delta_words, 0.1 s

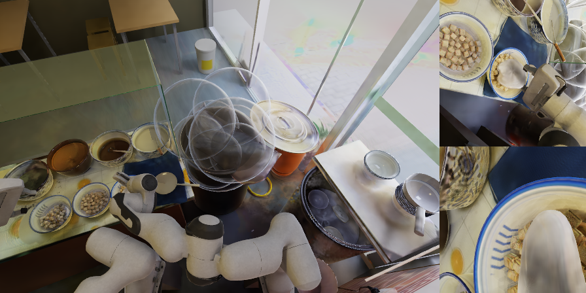R -450 1086 491, -60 75 28, 69 66 -28, 73. L -685 806 300, 58 74 34, 57 -67 49, 76. Camera 1219, 1 83 56, 100 -1 0

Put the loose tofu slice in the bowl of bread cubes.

R right 16 near 11 tipnear 1 tipleft 1 open 5 L right 0 tipaway 0 open 1
